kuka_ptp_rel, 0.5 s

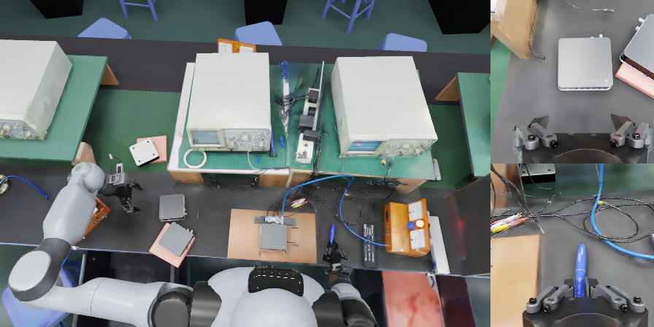R joints -118 62 32 128 33 -16 18, 281 -300 17, 76 -8 -64, -11 -99 0, 16. L joints 138 5 -86 -80 -22 -3 68, 386 504 107, 5 -29 -96, -99 -16 0, 89. Camera 29 45 1307, 42 3 -91, 6 -100 0

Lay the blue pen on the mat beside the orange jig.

R: PTP_REL {A1 -4.07, A2 0.52, A3 3.03, A4 4.92, A5 0.23, A6 -1.66, A7 -0.34}
R: GRIP(42.7)
L: GRIP(89.6)
